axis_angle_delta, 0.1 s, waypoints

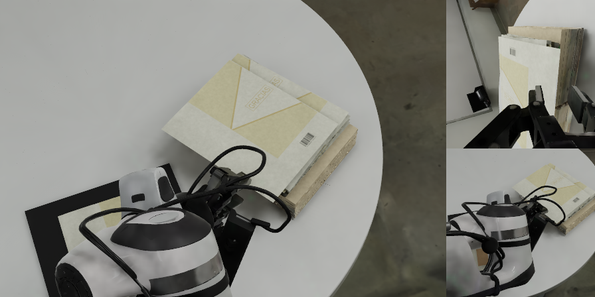R 524 104 106, 56 -65 -51, -34 38 -86, 33. Camera 1 217 1032, 54 -9 -84, -17 -98 0

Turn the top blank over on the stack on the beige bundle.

position: 1.8 -1.3 -1.2; rotation: 0.15 -0.24 -0.96 1.4; gripper: 3.4
